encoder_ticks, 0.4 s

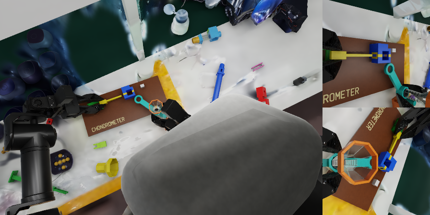R joints 9 -31 41 -134 -33 54 -27, 295 0 47, 57 40 -72, 57 -82 -1, 34. L joints -11 33 -11 -81 -11 -1 -81, 405 193 34, 0 -71 -70, -100 0 0, 16. Camera 145 34 873, 19 -7 -98, -34 -94 0
2151,1692,2513,527,1671,2659,1745,34,1923,2425,1918,1126,1922,2041,1128,16

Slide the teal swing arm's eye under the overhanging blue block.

2149,1696,2523,555,1685,2635,1755,0,1923,2425,1918,1126,1922,2041,1128,0
